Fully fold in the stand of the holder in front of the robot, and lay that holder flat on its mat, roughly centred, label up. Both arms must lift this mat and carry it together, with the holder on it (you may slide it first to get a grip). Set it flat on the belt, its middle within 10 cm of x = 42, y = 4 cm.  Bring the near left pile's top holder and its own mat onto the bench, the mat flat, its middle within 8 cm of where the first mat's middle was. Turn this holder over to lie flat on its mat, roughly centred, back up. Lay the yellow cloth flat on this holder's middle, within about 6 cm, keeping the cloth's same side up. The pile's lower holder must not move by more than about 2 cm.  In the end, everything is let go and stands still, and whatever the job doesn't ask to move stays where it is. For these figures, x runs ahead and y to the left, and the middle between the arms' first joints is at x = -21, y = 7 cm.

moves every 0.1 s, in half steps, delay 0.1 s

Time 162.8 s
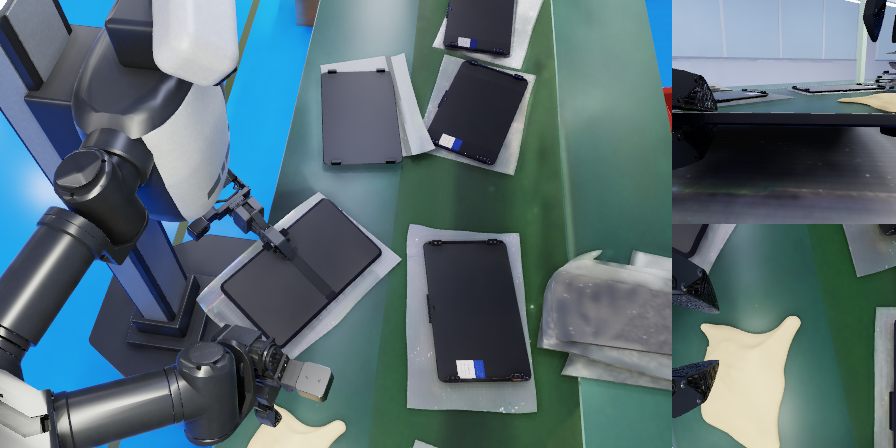C558 R480778326516599494466500406047e400683301 L479801414570521432485598514008e406738521

R504498500
hold
hold
hold
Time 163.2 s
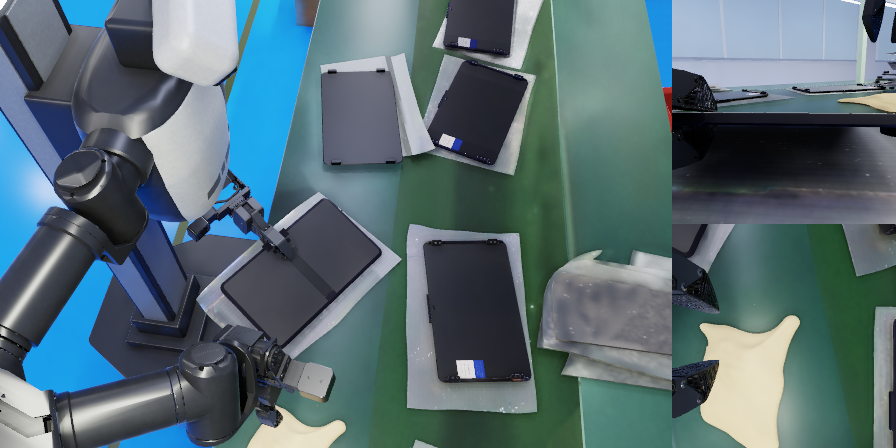C558 R480778326516599494466500406047e400683301 L479802414570521432485598514008e406738521

hold
hold
hold
L496506497507508509514
L491510493515514520512
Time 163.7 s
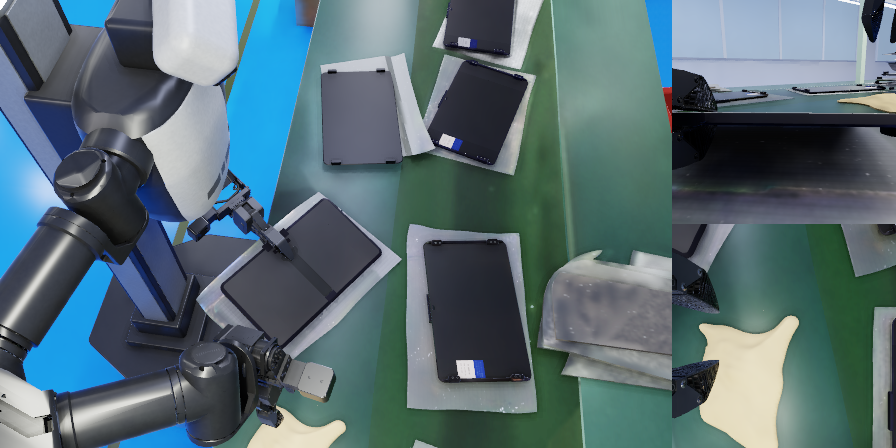C558 R480778326516599494466500406047e400683301 L478804414567527431480596519013e407738524

L491506491515518522521
L497496488513518521514
L497494488513518523521
L497494488513516525516
